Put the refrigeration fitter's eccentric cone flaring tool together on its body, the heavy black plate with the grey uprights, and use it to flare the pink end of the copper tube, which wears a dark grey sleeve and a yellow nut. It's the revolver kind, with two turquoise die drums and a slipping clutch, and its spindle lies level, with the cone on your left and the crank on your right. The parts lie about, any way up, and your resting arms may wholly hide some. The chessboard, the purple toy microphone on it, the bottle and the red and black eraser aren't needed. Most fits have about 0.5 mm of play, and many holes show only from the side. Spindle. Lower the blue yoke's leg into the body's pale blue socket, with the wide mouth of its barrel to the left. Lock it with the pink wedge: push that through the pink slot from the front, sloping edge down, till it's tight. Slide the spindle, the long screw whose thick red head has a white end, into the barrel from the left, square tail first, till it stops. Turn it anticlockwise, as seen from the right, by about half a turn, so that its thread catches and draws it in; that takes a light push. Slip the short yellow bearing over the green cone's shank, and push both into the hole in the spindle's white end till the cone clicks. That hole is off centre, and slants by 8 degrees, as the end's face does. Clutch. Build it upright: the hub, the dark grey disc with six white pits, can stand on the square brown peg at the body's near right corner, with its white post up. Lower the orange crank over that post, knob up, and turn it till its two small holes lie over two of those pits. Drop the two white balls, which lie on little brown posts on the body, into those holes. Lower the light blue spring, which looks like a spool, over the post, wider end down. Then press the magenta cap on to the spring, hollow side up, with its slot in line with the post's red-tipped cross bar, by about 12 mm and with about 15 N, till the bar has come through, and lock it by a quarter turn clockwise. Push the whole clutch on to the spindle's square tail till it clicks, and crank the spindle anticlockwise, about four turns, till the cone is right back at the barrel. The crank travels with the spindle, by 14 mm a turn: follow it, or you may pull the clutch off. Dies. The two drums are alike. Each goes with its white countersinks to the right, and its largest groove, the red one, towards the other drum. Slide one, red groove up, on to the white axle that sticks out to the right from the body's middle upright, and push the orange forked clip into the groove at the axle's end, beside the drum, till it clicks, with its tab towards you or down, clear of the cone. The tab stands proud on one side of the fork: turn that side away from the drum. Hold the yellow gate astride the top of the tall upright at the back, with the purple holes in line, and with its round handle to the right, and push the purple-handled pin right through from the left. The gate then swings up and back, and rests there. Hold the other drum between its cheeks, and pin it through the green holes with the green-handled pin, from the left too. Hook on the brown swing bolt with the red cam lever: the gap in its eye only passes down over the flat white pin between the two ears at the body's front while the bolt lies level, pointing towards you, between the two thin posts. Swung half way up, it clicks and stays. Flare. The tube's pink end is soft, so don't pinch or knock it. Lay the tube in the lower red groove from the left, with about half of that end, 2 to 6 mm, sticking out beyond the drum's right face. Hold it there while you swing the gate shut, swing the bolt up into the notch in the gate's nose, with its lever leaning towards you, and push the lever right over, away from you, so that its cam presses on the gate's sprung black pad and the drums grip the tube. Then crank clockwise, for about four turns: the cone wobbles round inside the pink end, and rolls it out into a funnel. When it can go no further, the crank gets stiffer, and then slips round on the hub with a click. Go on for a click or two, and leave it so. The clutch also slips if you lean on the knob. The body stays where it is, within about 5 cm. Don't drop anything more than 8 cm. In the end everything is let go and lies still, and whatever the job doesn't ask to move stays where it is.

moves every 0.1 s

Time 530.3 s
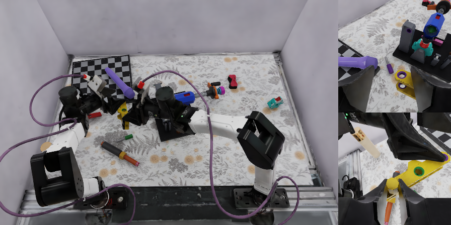C559 R454686358404519522528539588017 L446694385570516570571499429061

R552462542470522507490 L509576523493474506495
R551453545471525510490 L507580521491474506500
R550440549474527513490 L506582517490474506500
R547440547473528514490 L501566516493476506500
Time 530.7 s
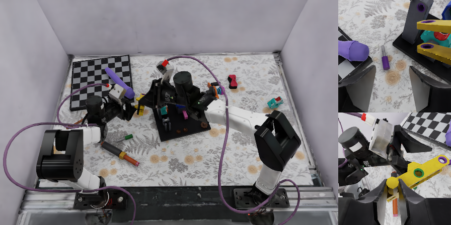C559 R469678372411522539544563564017 L455717389558528577580496441057

R542450546470527512490 L496546516498478505500
R537463544468527511490 L489523513501482504500
R536471543466527509490 L486511509503486502500
R533477542465528509490 L486506503502490501500
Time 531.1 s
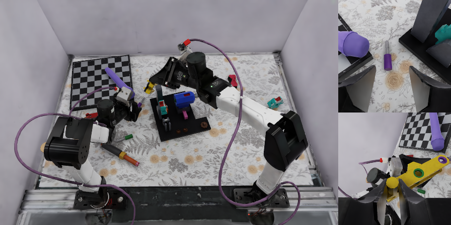C559 R480665386420525555548581533017 L456723393548529583587499450057

R529482542465528509490 L488508500500492501500
R524494543464529508490 L490512497498494501500
R521507543462529507490 L491514495497494501500
R518516541460529507490 L493513496497496501500
